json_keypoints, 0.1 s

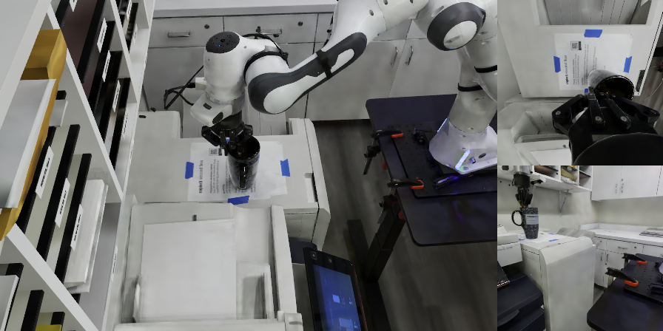R 709 81 125, 0 0 -100, -100 8 0, 7. Camera 746 868 1055, -7 -62 -78, -99 11 0
{"arm": {"points": [708.7, 80.9, 245.3, 722.9, 80.2, 125.4, 695.7, 82.4, 125.3]}}

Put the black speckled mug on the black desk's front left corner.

{"arm": {"points": [707.6, 82.1, 260.1, 718.0, 80.7, 140.2, 698.0, 82.3, 140.1]}}
